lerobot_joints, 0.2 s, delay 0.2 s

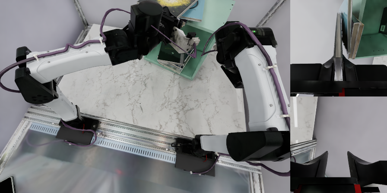R joints 12 82 90 -89 51 -20, 238 -396 304, 26 -74 -62, 34 -53 78, 51. L joints -58 97 97 -7 -33 88, 368 -46 422, 90 -42 -11, -9 7 -99, 14. Camera -93 -68 717, 41 9 -91, 21 -98 0
{"right_j1.pos": 11.9, "right_j2.pos": 82.1, "right_j3.pos": 90.2, "right_j4.pos": -89.3, "right_j5.pos": 51.1, "right_j6.pos": -19.6, "right_grip.pos": 58, "left_j1.pos": -58.0, "left_j2.pos": 97.1, "left_j3.pos": 96.9, "left_j4.pos": -7.2, "left_j5.pos": -32.9, "left_j6.pos": 87.9, "left_grip.pos": 16}

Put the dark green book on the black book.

{"right_j1.pos": 11.9, "right_j2.pos": 82.1, "right_j3.pos": 90.2, "right_j4.pos": -89.3, "right_j5.pos": 51.1, "right_j6.pos": -19.6, "right_grip.pos": 57, "left_j1.pos": -58.3, "left_j2.pos": 96.2, "left_j3.pos": 97.2, "left_j4.pos": -3.3, "left_j5.pos": -33.2, "left_j6.pos": 88.7, "left_grip.pos": 0}
